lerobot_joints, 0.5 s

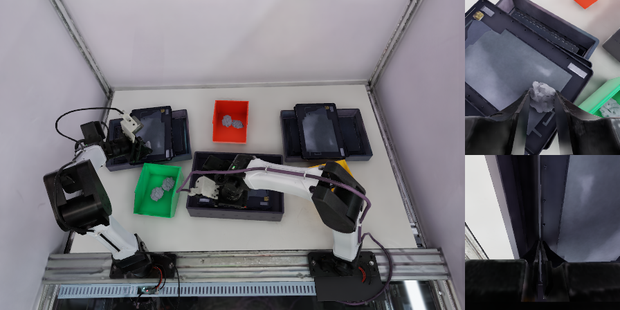R joints 61 108 81 -53 -4 -23, 177 10 65, 3 19 -98, 100 -9 1, 2. L joints 22 97 57 -16 53 52, 390 333 92, 61 -62 -49, -73 -69 -3, 32. Camera -174 -1 953, 52 3 -85, -1 -100 -3
{"right_j1.pos": 61.3, "right_j2.pos": 108.2, "right_j3.pos": 81.1, "right_j4.pos": -52.6, "right_j5.pos": -4.2, "right_j6.pos": -23.2, "right_grip.pos": 3, "left_j1.pos": 21.5, "left_j2.pos": 97.3, "left_j3.pos": 56.7, "left_j4.pos": -15.6, "left_j5.pos": 52.5, "left_j6.pos": 52.2, "left_grip.pos": 37}

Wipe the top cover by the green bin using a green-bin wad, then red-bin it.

{"right_j1.pos": 61.5, "right_j2.pos": 106.8, "right_j3.pos": 85.7, "right_j4.pos": -58.5, "right_j5.pos": -4.6, "right_j6.pos": -22.9, "right_grip.pos": 20, "left_j1.pos": 20.7, "left_j2.pos": 99.8, "left_j3.pos": 61.1, "left_j4.pos": -18.7, "left_j5.pos": 52.2, "left_j6.pos": 51.3, "left_grip.pos": 14}
